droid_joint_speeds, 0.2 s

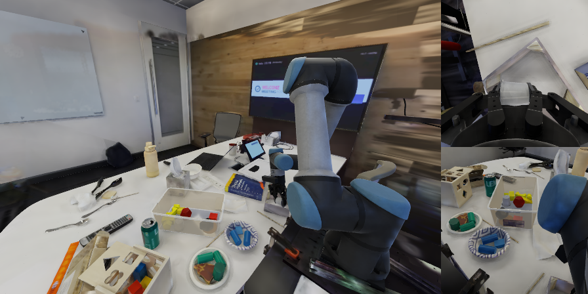R joints -233 -53 127 -149 -99 234, 314 -263 55, -28 11 -95, 92 -26 -30, 42. Camera 75 534 645, 62 -71 -34, -74 -67 3

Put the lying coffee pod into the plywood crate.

[0.01, 0.13, 0.01, -0.15, -0.02, 0.01, 0.97]
